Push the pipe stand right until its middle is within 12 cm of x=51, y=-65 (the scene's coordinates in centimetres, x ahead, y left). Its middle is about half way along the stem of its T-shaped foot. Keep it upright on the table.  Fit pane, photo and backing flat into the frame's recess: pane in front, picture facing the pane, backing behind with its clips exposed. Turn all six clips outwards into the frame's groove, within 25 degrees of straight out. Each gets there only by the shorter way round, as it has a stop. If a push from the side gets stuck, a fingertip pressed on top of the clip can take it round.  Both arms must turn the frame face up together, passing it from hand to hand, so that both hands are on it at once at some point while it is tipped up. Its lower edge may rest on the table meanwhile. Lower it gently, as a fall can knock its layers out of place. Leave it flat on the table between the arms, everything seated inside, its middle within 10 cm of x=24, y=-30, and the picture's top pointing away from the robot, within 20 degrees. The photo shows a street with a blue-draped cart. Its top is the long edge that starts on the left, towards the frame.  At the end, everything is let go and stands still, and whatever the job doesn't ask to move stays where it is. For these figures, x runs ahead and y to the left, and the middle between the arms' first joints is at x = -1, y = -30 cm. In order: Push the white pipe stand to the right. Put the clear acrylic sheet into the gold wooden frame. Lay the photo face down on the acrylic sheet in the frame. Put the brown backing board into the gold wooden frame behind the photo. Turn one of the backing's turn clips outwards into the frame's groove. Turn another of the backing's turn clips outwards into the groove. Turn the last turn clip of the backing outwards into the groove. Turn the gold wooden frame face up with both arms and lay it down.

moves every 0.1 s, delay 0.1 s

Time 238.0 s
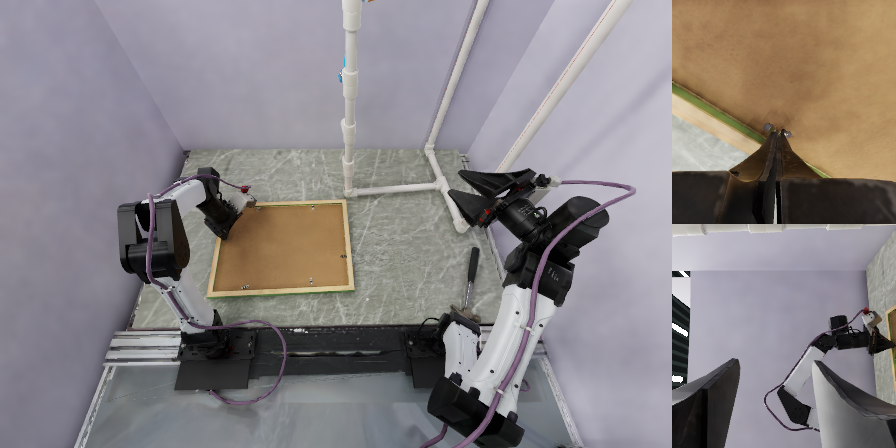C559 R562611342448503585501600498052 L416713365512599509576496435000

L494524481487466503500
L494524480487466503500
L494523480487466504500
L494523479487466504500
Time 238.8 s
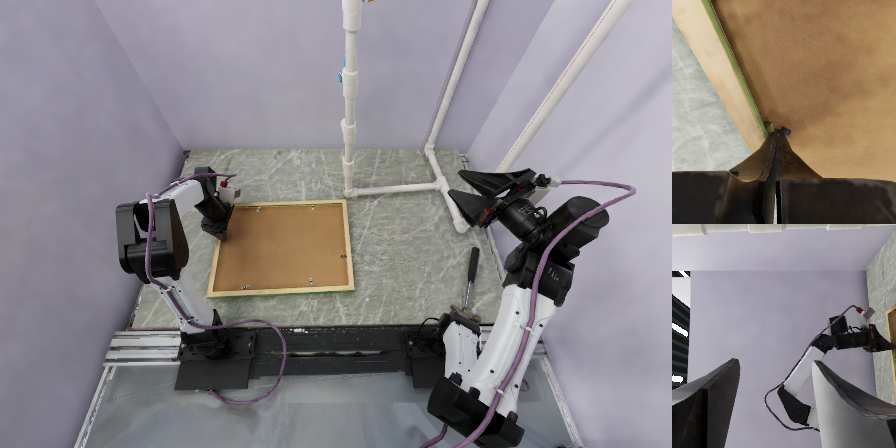C559 R562611342448503585501600498052 L415713364504599511599498487000

L497522479488466503500
L497522479489466503500
L497522479489466503500
L497522478489466503500
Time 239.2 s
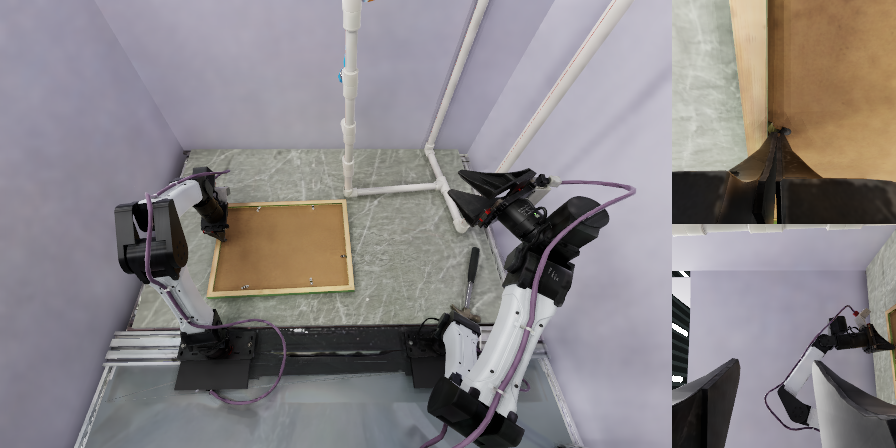C559 R562611342448503585501600498052 L415713363500599510599499516000

L498522478489466504500
L498522478489467504500
L498521477489467504500
L499521477489467504500
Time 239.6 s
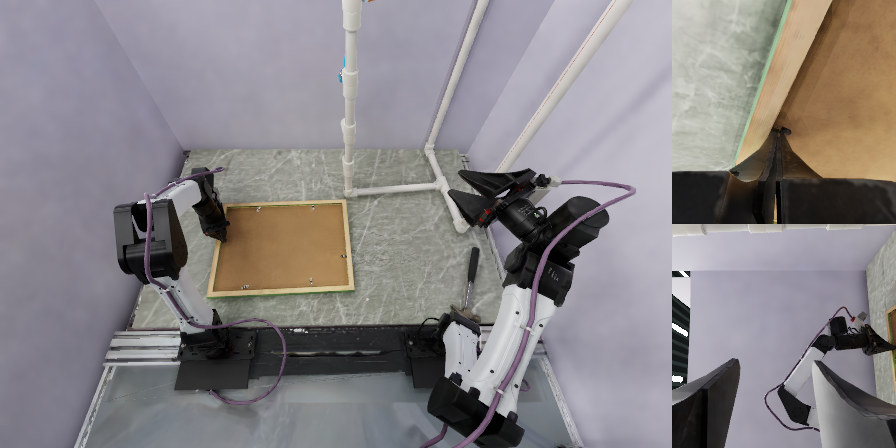C559 R562611342448503585501600498052 L415713363495599509590500543000

L496510491496475503500
L494499505503483503500
L493490508506490503500
L493481509509494504500
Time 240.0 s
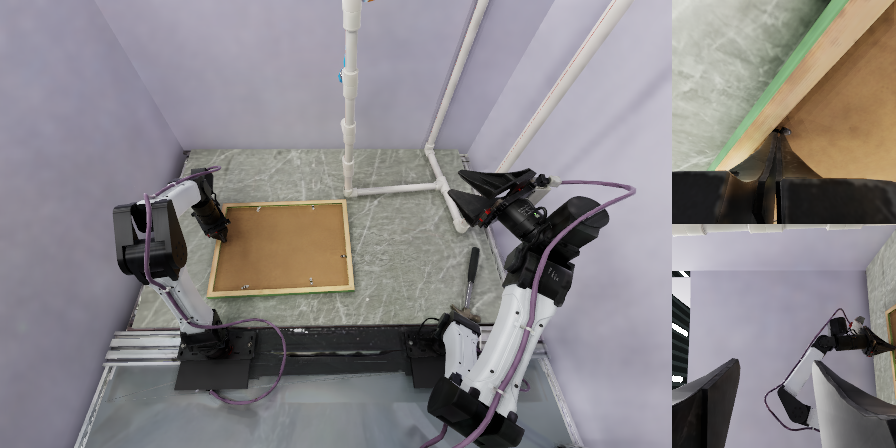C559 R562611342448503585501600498052 L415713363492599508579501561000

L493482509508495504500
L493485508507496504500
L493493507504497503500
L493498505502497503500
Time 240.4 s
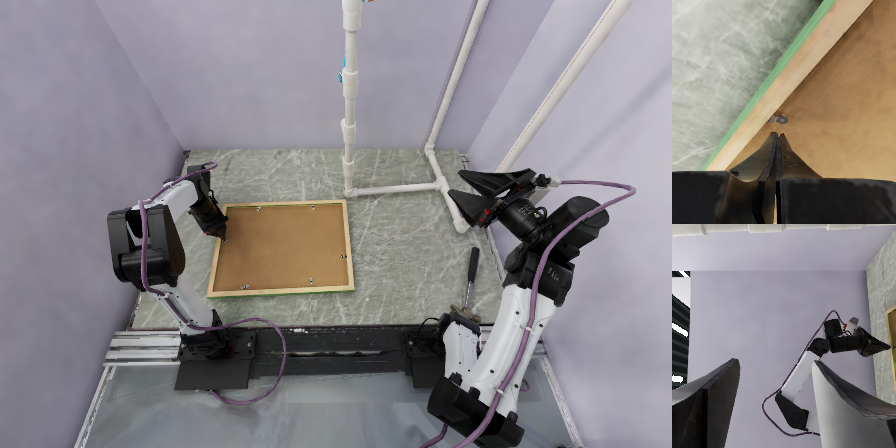C559 R562611342448503585501600498052 L415709364491599513578498562000

L493499505502497503500
L493499505502497503500
L494499505502497503500
L495499504502498502500
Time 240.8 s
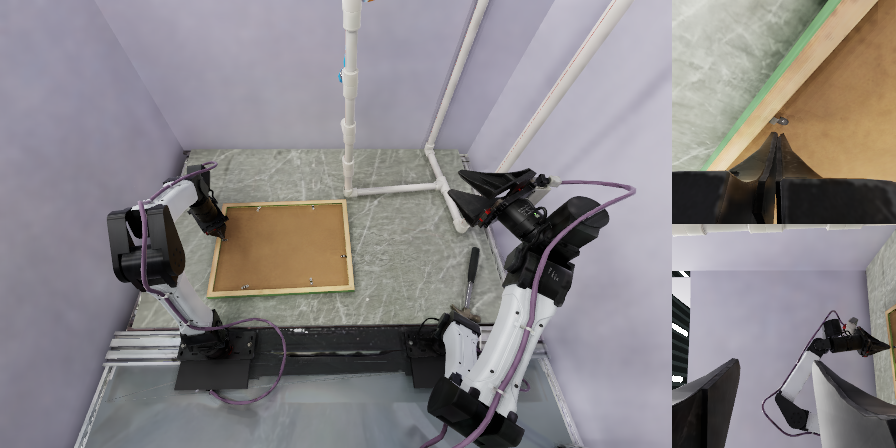C559 R562611342448503585501600498052 L414709364490599513577499563000

L497499503
L498499502
hold
hold
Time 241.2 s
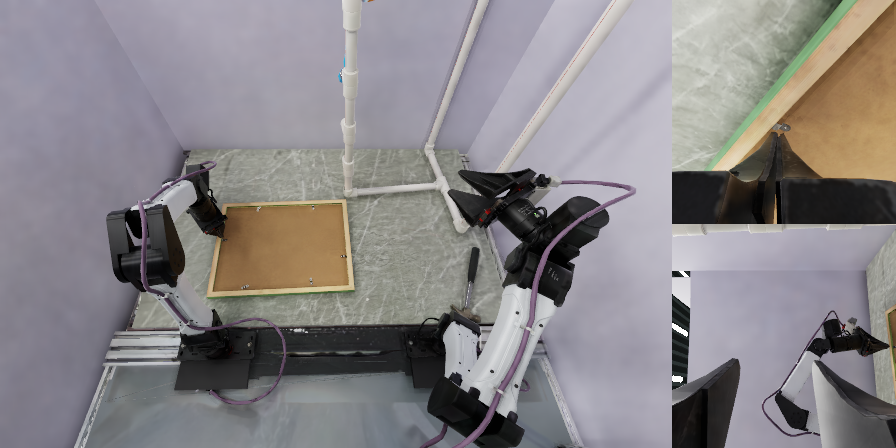C559 R562611342448503585501600498052 L413709365488598515576499565000

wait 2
L515486490504505500500
L530473479508509501500
L539472469508512501500
L542476467508514501500
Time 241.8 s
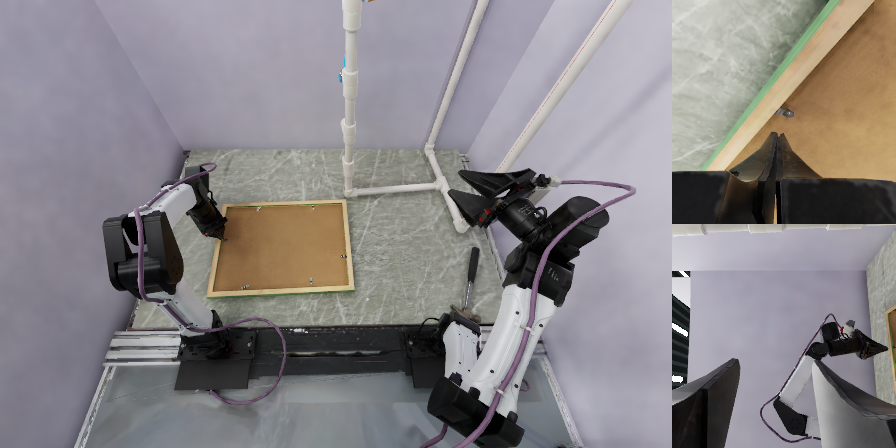C559 R562611342448503585501600498052 L416705361488597519578497562000

L538489466504513500500
L527503470499509500500
L524507468499509500500
L524508466499509500500
